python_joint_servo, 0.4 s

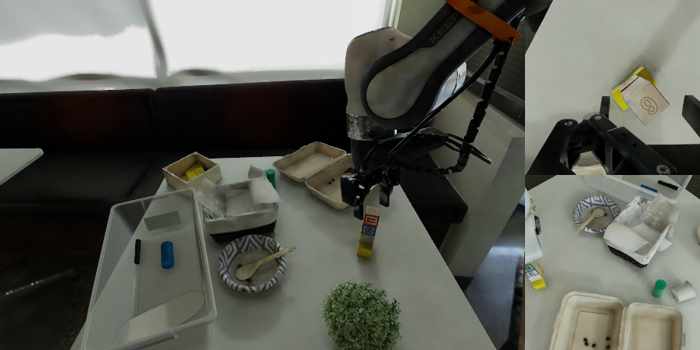R joints 3 4 -5 -143 6 136 15, 415 -1 119, -19 8 -98, 38 92 0, 67. Camera 291 481 544, 54 -61 -57, -78 -63 -7
arm.servo_j([0.049, 0.076, -0.085, -2.500, 0.109, 2.378, 0.260])
arm.gripper.move(0.067)

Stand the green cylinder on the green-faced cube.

arm.servo_j([0.043, 0.083, -0.098, -2.368, 0.103, 2.280, 0.327])
